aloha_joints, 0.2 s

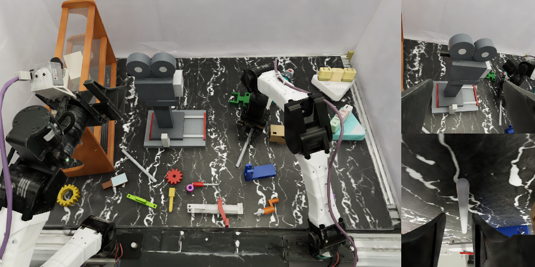R joints 20 138 115 -76 -10 41, 359 -124 15, -21 10 -97, -39 -92 -1, 33. L joints -17 41 69 -29 -8 -21, 244 235 416, 99 -17 -2, -15 -92 36, 88. Camera -172 -4 921, 52 4 -85, 2 -100 -4
[-0.300, 0.721, 1.212, -0.513, -0.138, -0.371, 1.00, 0.343, 2.416, 1.999, -1.324, -0.167, 0.722, 0.38]

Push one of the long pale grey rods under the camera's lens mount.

[-0.300, 0.721, 1.212, -0.513, -0.138, -0.371, 1.00, 0.341, 2.423, 2.011, -1.344, -0.171, 0.721, 0.37]
